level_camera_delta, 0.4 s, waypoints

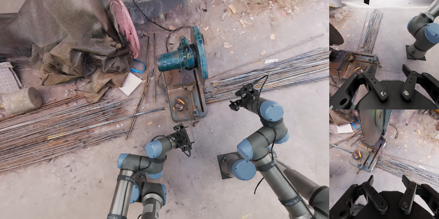R 397 1010 227, -7 91 40, 81 -18 56, 88. L 148 1101 29, 66 71 24, 35 0 -94, 87. Camera 1467, 0 99 16, 100 0 0

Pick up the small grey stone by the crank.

R451610492493441476500 L500500500500500500501
